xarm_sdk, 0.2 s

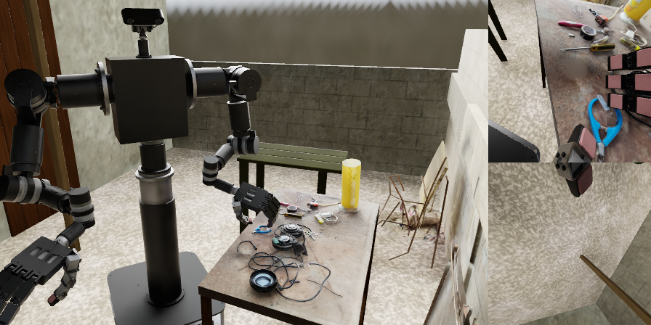R 625 -490 145, 77 13 -62, 14 -99 -4, 117, tips -37 84 167, 68 210 227, 66 239 203, 64 257 170. L 292 417 39, 58 -16 -80, -12 -99 11, 71, tips -25 -97 159, -14 -171 180, -21 -193 156, -21 -211 126. Base. Camera 1668 -323 906, -85 41 -34, 44 90 0
right.set_servo_cartesian([624.8, -489.7, 145.0, -176.4, -51.4, 5.3])
right.set_gripper_position(850)
right.move_thumb(-37.4, 84.4, 166.9)
right.move_index(68.1, 210.3, 226.9)
right.move_middle(65.8, 238.7, 202.6)
right.move_ring(64.3, 257.2, 169.9)
left.set_servo_cartesian([292.3, 416.7, 38.7, 171.8, -36.2, -1.9])
left.set_gripper_position(494)
left.move_thumb(-25.3, -96.7, 159.0)
left.move_index(-13.6, -170.6, 179.9)
left.move_middle(-21.4, -193.3, 155.8)
left.move_ring(-20.8, -210.9, 126.4)
base.move(0.0, 0.0, 0.0)

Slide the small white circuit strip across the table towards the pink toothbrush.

right.move_thumb(-37.4, 84.5, 166.8)
right.move_index(67.9, 210.3, 226.9)
right.move_middle(65.1, 238.6, 202.6)
right.move_ring(63.6, 257.1, 169.8)
left.set_servo_cartesian([292.0, 416.8, 32.3, 171.8, -36.2, -1.9])
left.set_gripper_position(489)
left.move_thumb(-25.4, -96.6, 159.1)
left.move_index(-13.2, -170.9, 180.2)
left.move_ring(-20.2, -211.5, 126.8)
